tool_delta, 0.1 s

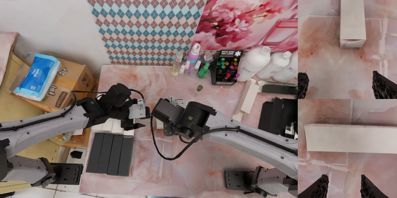R 91 619 123, -3 99 15, 100 3 3, 38. L -37 646 171, 65 76 3, 4 0 -100, 72. Camera 728, -1 93 37, 100 1 0

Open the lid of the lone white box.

R497507509496497501499 L500506509497501501499
